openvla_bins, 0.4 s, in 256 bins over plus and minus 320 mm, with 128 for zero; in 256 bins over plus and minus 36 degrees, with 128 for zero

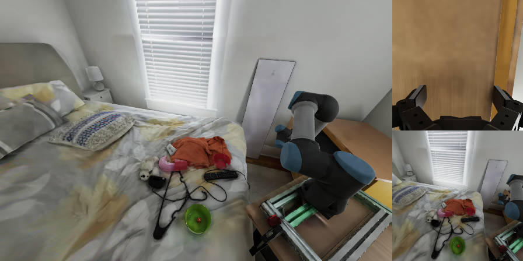R 947 126 1146, 86 50 9, 45 -66 -60, 85. Camera 696, 3 -82 -57

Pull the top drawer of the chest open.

124 114 120 129 123 136 135
